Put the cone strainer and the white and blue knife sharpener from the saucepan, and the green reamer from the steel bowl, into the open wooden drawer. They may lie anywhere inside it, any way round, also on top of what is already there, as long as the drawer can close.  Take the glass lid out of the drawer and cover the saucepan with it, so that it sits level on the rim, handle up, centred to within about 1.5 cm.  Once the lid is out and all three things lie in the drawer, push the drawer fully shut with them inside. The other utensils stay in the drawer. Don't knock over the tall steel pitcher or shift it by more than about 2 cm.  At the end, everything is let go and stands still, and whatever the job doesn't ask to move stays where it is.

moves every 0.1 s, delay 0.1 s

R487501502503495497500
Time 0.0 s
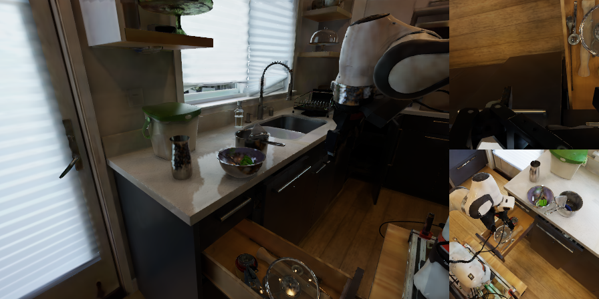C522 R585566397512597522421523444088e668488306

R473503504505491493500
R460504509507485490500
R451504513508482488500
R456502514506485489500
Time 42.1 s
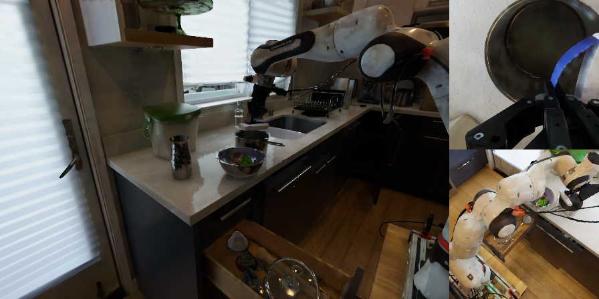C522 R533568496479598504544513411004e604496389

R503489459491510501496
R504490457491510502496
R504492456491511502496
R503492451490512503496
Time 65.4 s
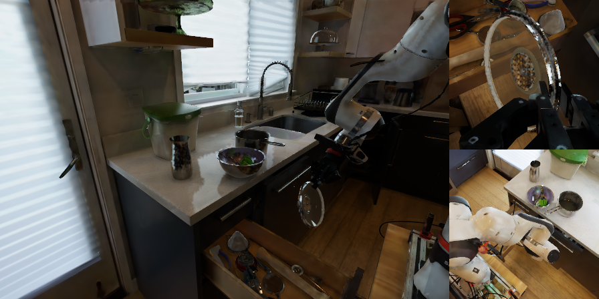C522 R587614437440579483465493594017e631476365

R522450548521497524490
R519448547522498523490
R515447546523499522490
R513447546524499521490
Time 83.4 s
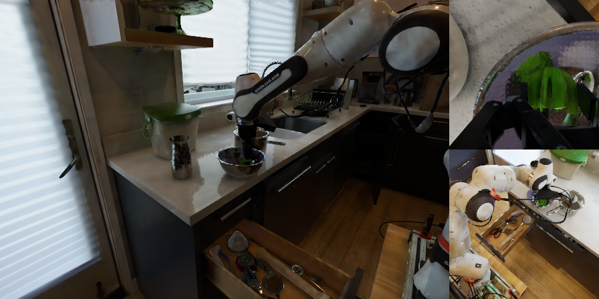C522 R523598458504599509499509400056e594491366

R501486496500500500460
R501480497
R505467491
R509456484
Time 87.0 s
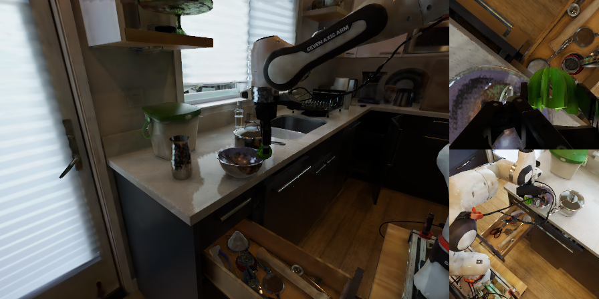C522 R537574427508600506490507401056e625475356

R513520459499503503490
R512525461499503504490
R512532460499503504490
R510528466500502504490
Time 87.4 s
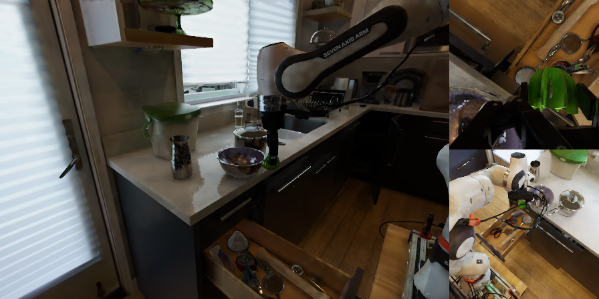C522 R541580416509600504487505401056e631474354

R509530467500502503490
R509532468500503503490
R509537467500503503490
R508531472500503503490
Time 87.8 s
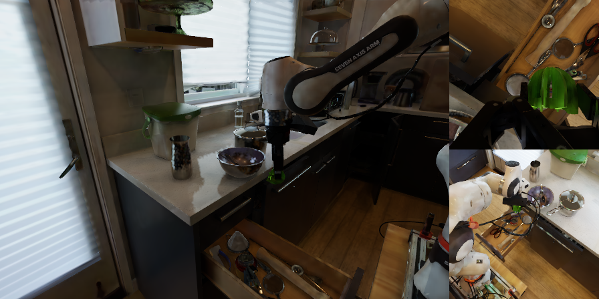C522 R543589408509600503484504401056e633474354

R508533472500503503490
R508535472500503504490
R509539470500503504490
R507533474500502503490
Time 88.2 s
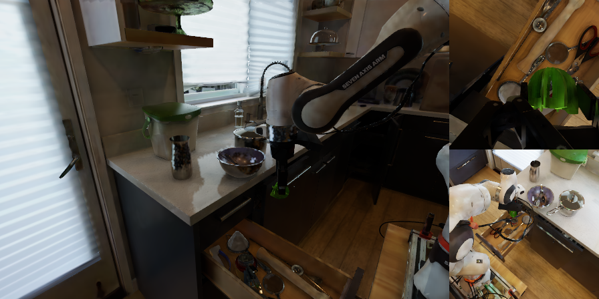C522 R546597402509600502481504402056e633474353

R507535474500503502490
R507538475500503502490
R507544474500504502490
R506538477500503502490
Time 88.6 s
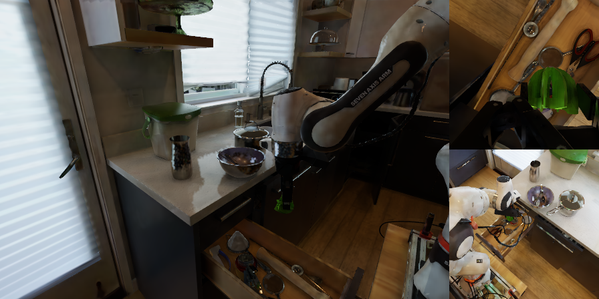C522 R549608395508600502479504402056e632474353

R506540477500503502490
R506541476499504502490
R507545474499505502490
R506539477499504502490
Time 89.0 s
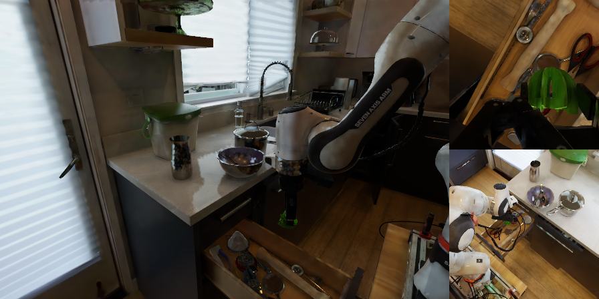C522 R551618389508600502477504403056e626475353

R506541478499504502490
R506543478499504502490
R507547477499505502490
R506541481499504501490
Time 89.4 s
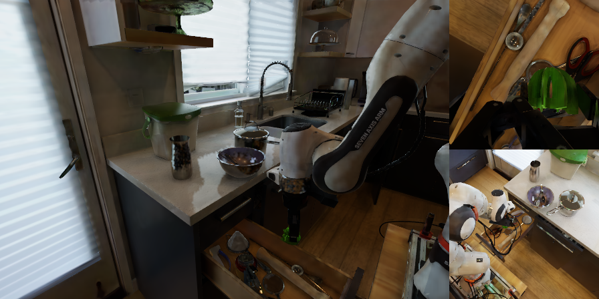C522 R553629384508600502474504403056e618476352

R507543483499503501490
R507545485499502502490
R508549485499502502490
R509542490
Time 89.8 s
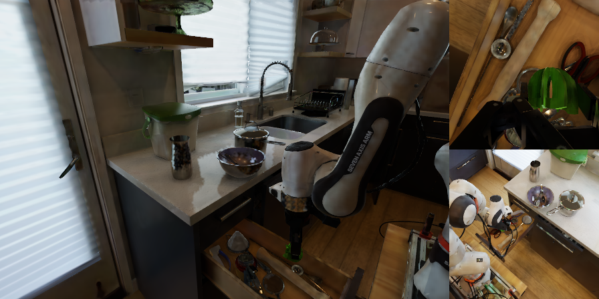C522 R554639379508600500471502404056e608479351

R510544493
R509545494500501501490
R508549494e456533522
R506542496500502501490e463530521
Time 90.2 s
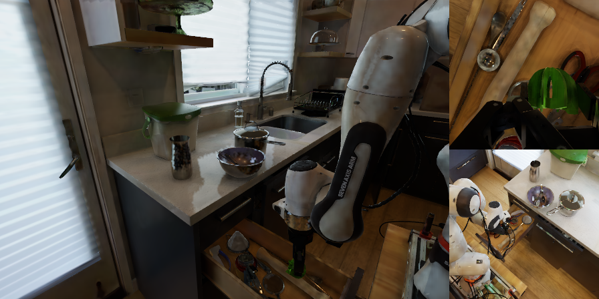C522 R557652374508600499470502405056e595486351

R505542498
R502539498
R501536497
R501532496
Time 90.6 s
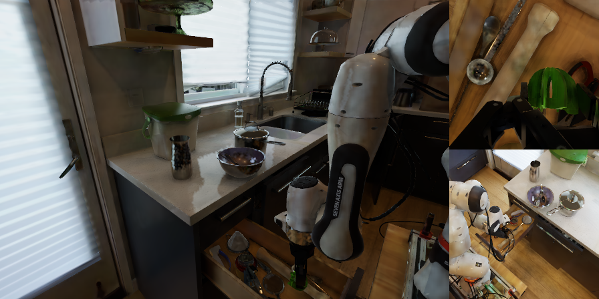C522 R559663372508600499470502405056e586494356

R500525497500503502490
R500521499500503502490
R499517500500503502490
R499515501500503502490
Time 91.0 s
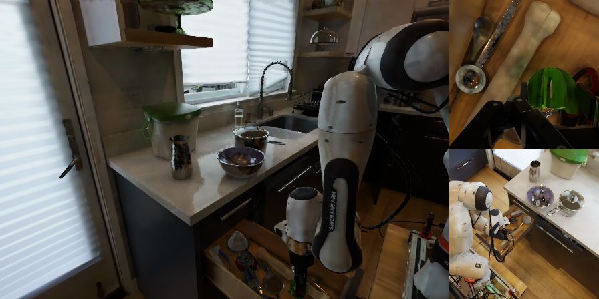C522 R559670371509600499470501405056e580500359

R499514500500502502490
R500514500
R500513500
R501511500
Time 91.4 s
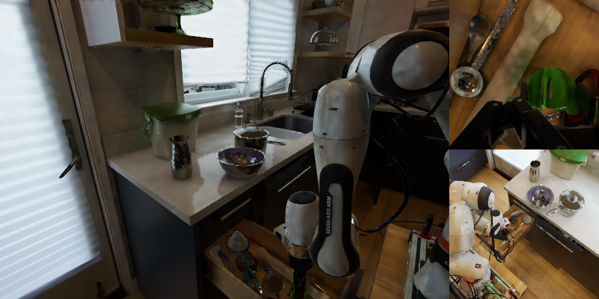C522 R559673371509600499470501405056e578503360

R500508500
R500506500
R500504500500502502514
R500503500500502502514
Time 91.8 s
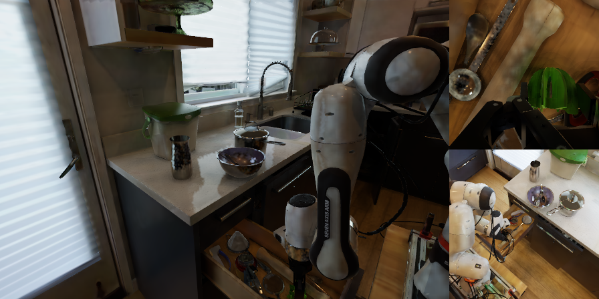C522 R559675371509600499470501405056e576505361

R501502501500502502514
R501502501500502502509
R502502500
R502501500
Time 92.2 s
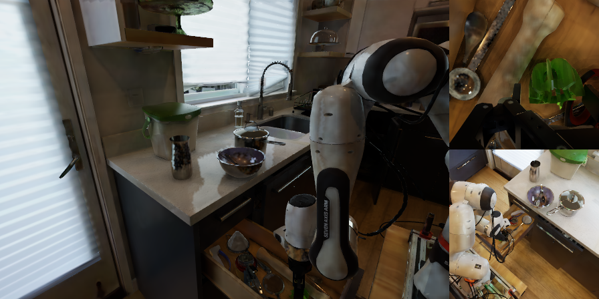C522 R558675371508600498469501405070e576506361

R502500499
R502499499
R502498499
R502498500
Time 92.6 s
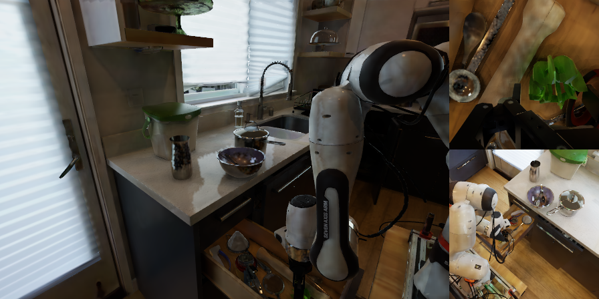C522 R559676371507600498468500405070e576506363

R502498500
hold
hold
hold
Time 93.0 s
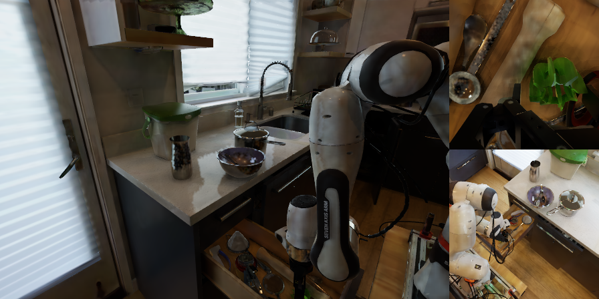C522 R559676371507600498468501405070e576506363

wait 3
R499488500
R499477499
R501463494500501500500
R504453488499501499500
R506455484499502498487
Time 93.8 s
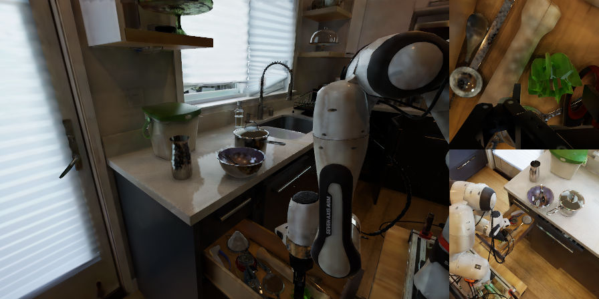C522 R558671371506600499467501406070e579502361

R507460483499503497487
R508467482499505497473
R509473482499505496483
R509477481499506496468
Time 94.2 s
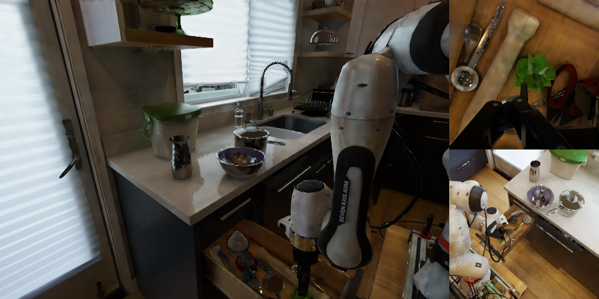C522 R559661366506600498465500406052e587492354

R509479480498507496477
R508480478498507496470
R508481477498508496479
R508482473498509496476
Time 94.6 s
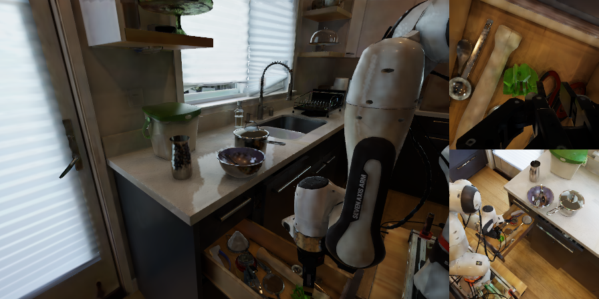C522 R561656359509600496461499408021e593488349

R509483469498510496481
R510486462497512495491
R511488457496514494500
R511490454496514493500
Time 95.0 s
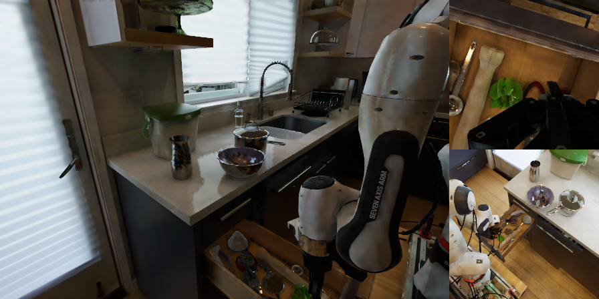C522 R562652352511599493454499411000e597484346

R510492455496514494500
R509494460497513494500
R508496465497511495500
R507497471498510495500
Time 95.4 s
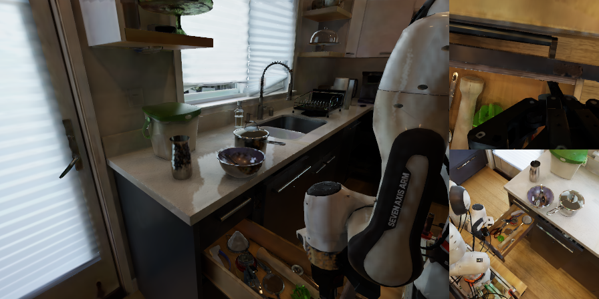C522 R565650338515598488442499419000e600483342

R505498478498508496500
R504498481498507496500
R503498484498506496500
R502498485498505497500
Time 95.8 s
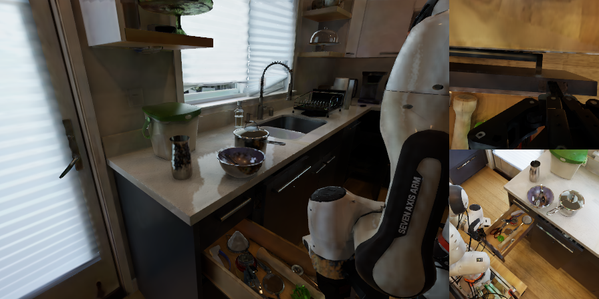C522 R567650332517598485436499423000e600483340

R501498485499505497500
R500499484499505497500
R500499484498505497500
R500499485498504497500
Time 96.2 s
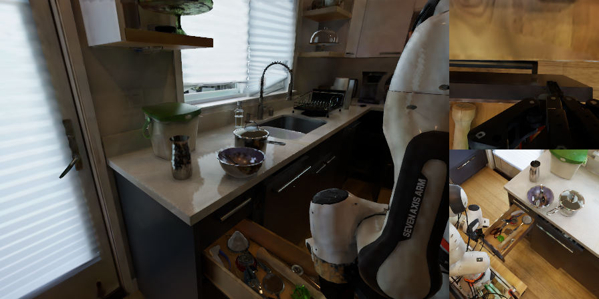C522 R568650329517597484434500425000e600483339

R499499489498503497500
R498499491499502498500
R497499493499502498500
R497499493499502498500
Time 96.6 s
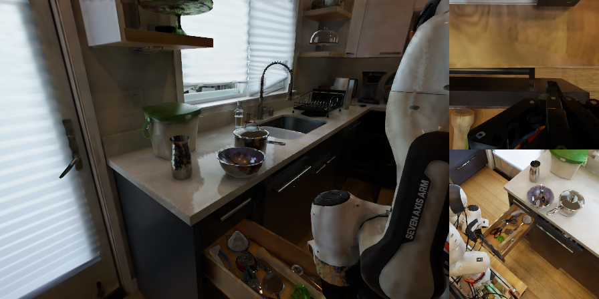C522 R569650328518597483433500426000e601483339

R497499493499502498500
R497499493499502498500
R497499494
R497499496
R498500499
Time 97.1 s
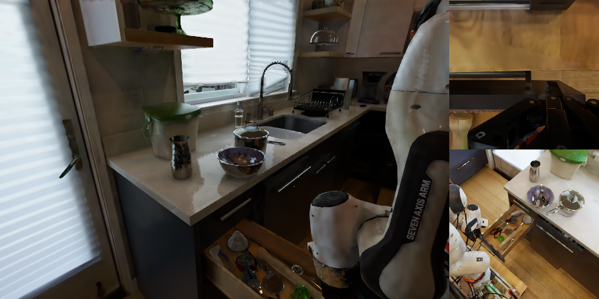C522 R568650326519597482431500427000e601483339

hold
R500501502
R501501503
R501501503
R501501502
R501501502
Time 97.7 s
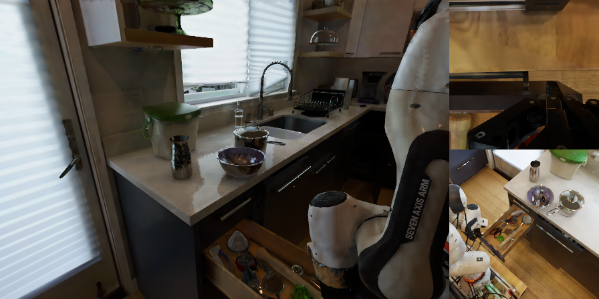C522 R568650325519597482431500428000e600483339

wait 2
R503508499
R504515497
R506523496
R505530494
R502531494
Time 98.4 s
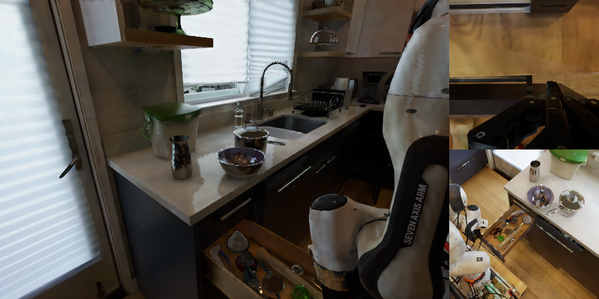C522 R570652325520596482431501428000e598484338

R500530495
R492523503
R485516509500500502500
R474511519502500505500
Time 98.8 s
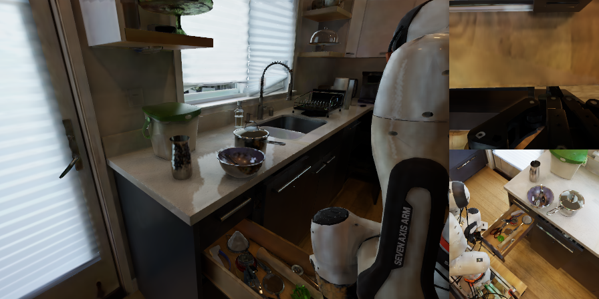C522 R571659325521596483431502427000e590489338

R465508528504500508500
R470506525504499507500
R463507531507499509500
R459507535508499511500
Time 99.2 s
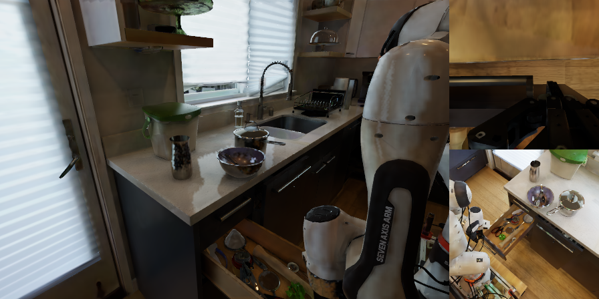C522 R566660328518597484430501428000e588490339

R455508539510499512500
R463508532509499510500
R462508533509499510500
R461507534510499511500
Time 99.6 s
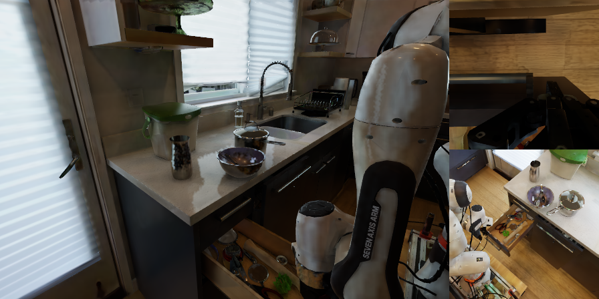C522 R556661337510599491430500428000e587492339

R457507537510499512500
R463506531509499510500
R461506533509499510500
R459505536509499510500
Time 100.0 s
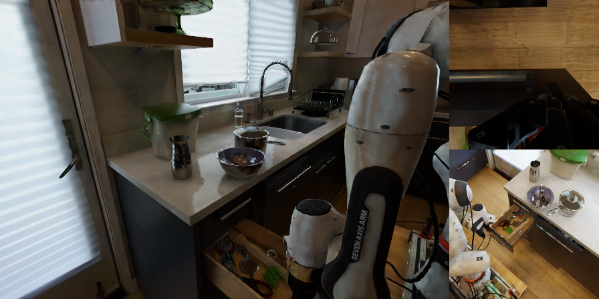C522 R548661345502600499430500428000e584494338

R456505539510498511500
R462504533509498509500
R460504535509498510500
R458504537510498510500
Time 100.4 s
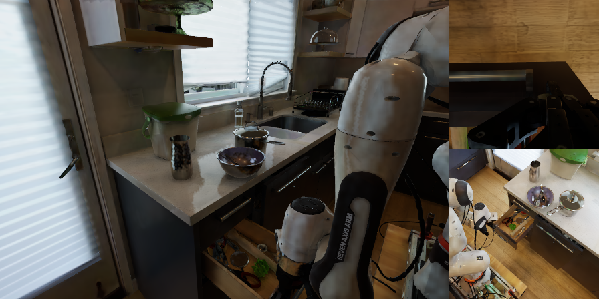C522 R539662353494600505430500429000e581497338

R455504540511498511500
R461503534509498510500
R459503536510498510500
R458503537510498510500
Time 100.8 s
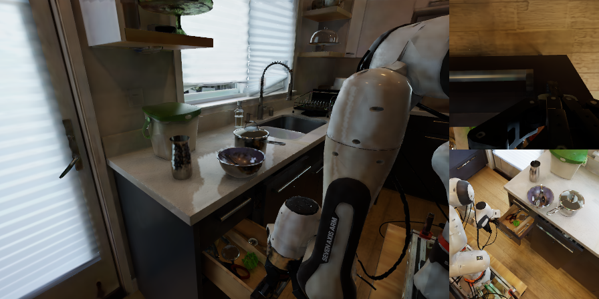C522 R531662362487598513430500429000e578501338

R455502540511498511500
R461502534510498510500
R459502536510498510500
R458502537510498511500
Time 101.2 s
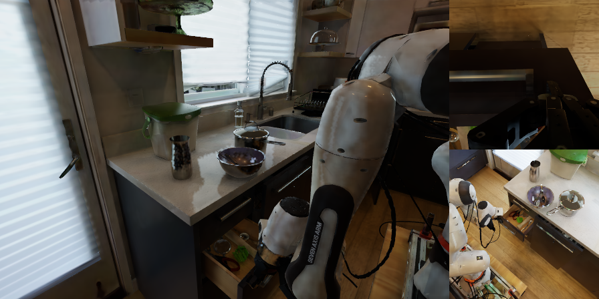C522 R522662370480596520430500429000e574505338

R454501540511497511500
R461501535510498510500
R459501537510498510500
R457501538510498510500
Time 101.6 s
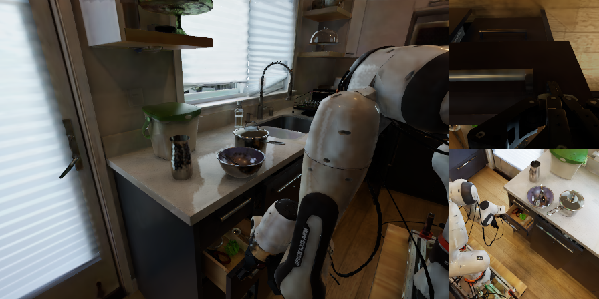C522 R514662377474593526430500429000e571509339

R455501540510498510500
R452501543509498510500
R451500544509498509500
R453500542507498508500e486528511
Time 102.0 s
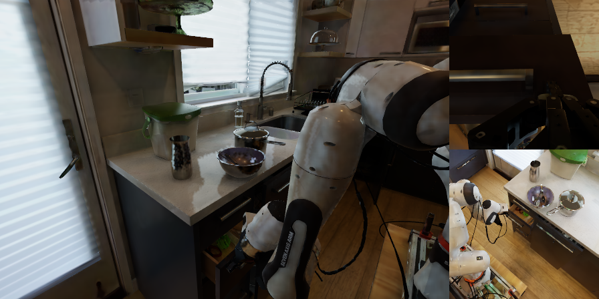C522 R505662385468589532430500429000e568515339

R456500540506498506500
R463501534505499505500
R469502527503500504500
R474503522502500503500
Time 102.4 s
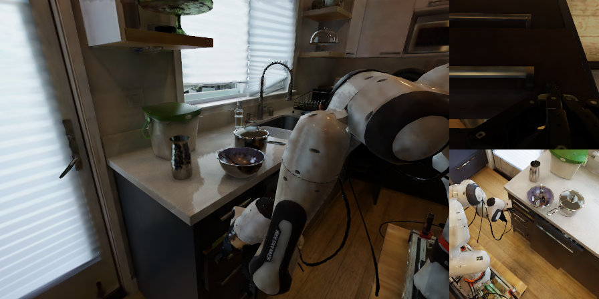C522 R494662396463585536431501427000e565521341

R477504519
R482504515
R486504512
R490504509
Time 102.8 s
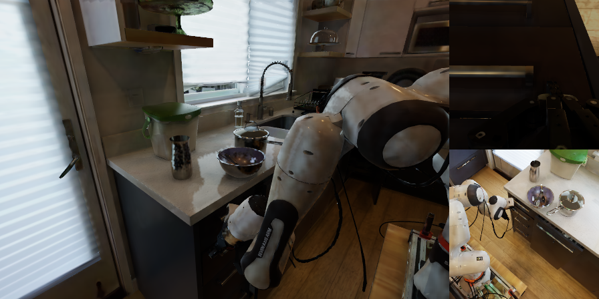C522 R490662400462585537431501427000e564523342

R492503507
R499501500500500502514
R507499493500500502510
R517495484500500502525
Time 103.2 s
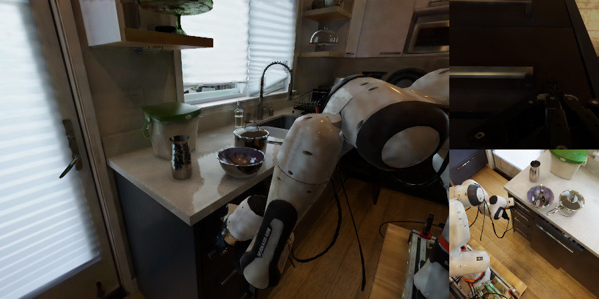C522 R490662400462585537431501427007e564523342

R528491474500500502515
R535485468500501501530
R539478464499501501521
R537468467499501500532
